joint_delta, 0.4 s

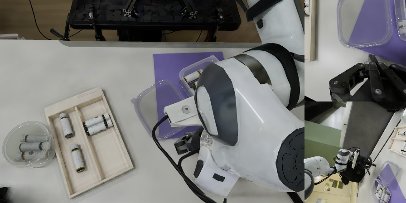R joints -8 57 24 -71 -26 99 -3, 636 57 81, -38 -18 -91, -38 92 -2, 0. Camera 812 -48 617, -46 1 -89, 1 100 1

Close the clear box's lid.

R519548493531480489463499
